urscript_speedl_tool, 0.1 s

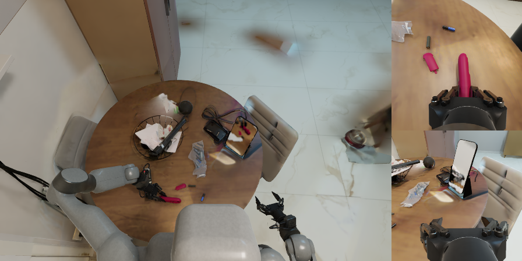R 318 1146 278, -21 56 80, 97 0 25, 89. L -204 1308 294, 58 78 -25, -17 -19 -97, 27. Camera 1325, -2 87 50, 100 2 0

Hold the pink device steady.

speedl(in_tool([0.000, 0.000, 0.000, 0.00, 0.00, 0.00]), a=5) # right
rq_move(0) # right
speedl(in_tool([-0.004, -0.005, -0.003, 0.00, 0.00, 0.00]), a=5) # left
rq_move(255) # left
